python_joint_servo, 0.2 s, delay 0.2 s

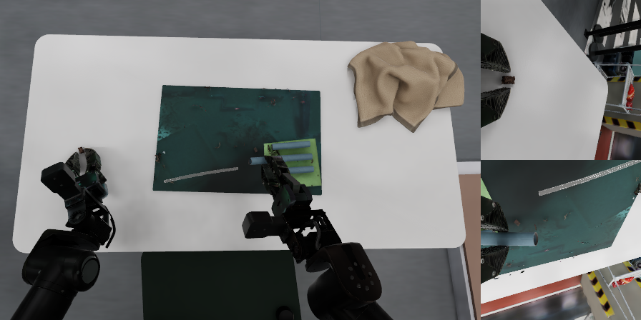R joints 10 -30 33 -107 41 29 10, 428 -153 85, 78 21 -59, 63 -29 72, 17. L joints -9 25 -34 -67 49 -4 36, 506 321 12, 77 30 -57, 36 -93 0, 21. Camera 308 -34 850, 17 -7 -98, -10 -99 5
right.servo_j([0.180, -0.520, 0.573, -1.861, 0.724, 0.507, 0.178])
right.gripper.move(0.017)
left.servo_j([-0.149, 0.429, -0.596, -1.172, 0.855, -0.075, 0.621])
left.gripper.move(0.021)

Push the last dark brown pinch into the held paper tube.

right.gripper.move(0.011)
left.servo_j([-0.145, 0.433, -0.596, -1.186, 0.856, -0.064, 0.629])
left.gripper.move(0.001)
